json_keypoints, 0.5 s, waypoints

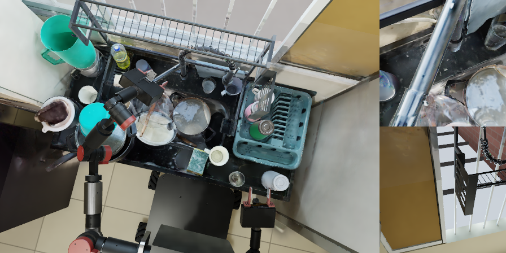R 307 -229 202, 94 17 29, -20 98 6, 70. L 653 288 330, 59 -27 -76, -42 -91 0, 70. Camera 365 88 1422, 12 3 -99, 22 -97 0
{"right": {"points": [194.5, -249.7, 167.3, 316.4, -272.8, 199.6, 298.6, -184.7, 204.5]}, "left": {"points": [582.6, 320.9, 421.3, 633.9, 247.1, 329.9, 672.0, 328.7, 329.8]}}

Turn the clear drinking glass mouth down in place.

{"right": {"points": [190.1, -245.2, 109.0, 314.3, -213.5, 109.9, 262.9, -139.6, 109.3]}, "left": {"points": [584.7, 321.7, 417.7, 635.0, 248.3, 325.5, 673.6, 329.6, 325.8]}}
